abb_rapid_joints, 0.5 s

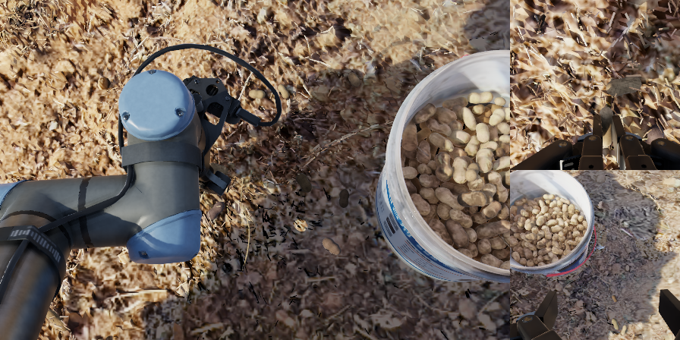R joints -72 -55 -112 -77 81 14, 378 -338 453, 47 -1 -88, 1 -100 2, 88. L joints -86 -121 -104 -45 90 34, 601 190 28, 0 0 -100, -51 -86 0, 11. Camera 369 57 953, 26 4 -97, 1 -100 -4
T_ROB_R: MoveAbsJ [-71.9,-54.8,-111.6,-76.7,81.4,14.0], vmax, fine, tool0;
T_ROB_R: g_MoveTo 87.6;
T_ROB_L: MoveAbsJ [-85.8,-120.7,-104.3,-45.0,90.1,34.0], vmax, fine, tool0;
T_ROB_L: g_MoveTo 11.3;

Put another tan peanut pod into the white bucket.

T_ROB_L: MoveAbsJ [-86.1,-117.7,-103.1,-49.0,90.1,33.6], vmax, fine, tool0;
T_ROB_L: g_MoveTo 10.9;
